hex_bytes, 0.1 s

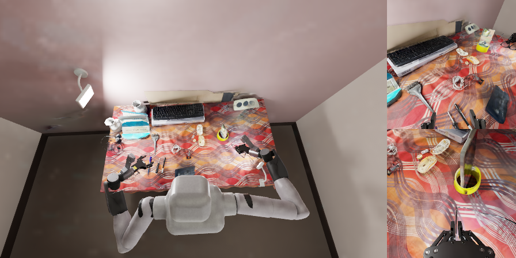R 318 1193 328, -52 76 40, 71 12 70, 5. L -333 1115 219, 55 59 59, 77 -9 -63, 70. Camera 1300, -1 93 38, 100 1 0

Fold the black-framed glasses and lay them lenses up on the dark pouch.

8867927DF7B293285EFFF90B8A68C976F80F838000
